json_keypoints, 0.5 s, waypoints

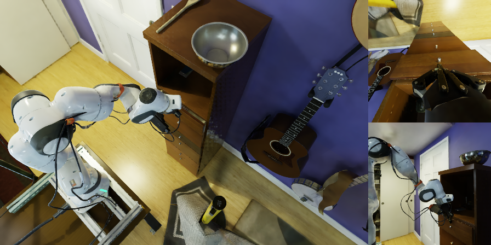R 545 -79 196, 44 -1 -90, 2 100 0, 0. Camera 116 -532 1284, 33 31 -89, 68 -73 0
{"arm": {"points": [492.7, -78.1, 303.9, 544.8, -89.2, 195.9, 545.3, -69.3, 195.9]}}

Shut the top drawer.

{"arm": {"points": [511.7, -79.9, 300.7, 565.9, -91.7, 193.8, 566.4, -71.3, 193.8]}}
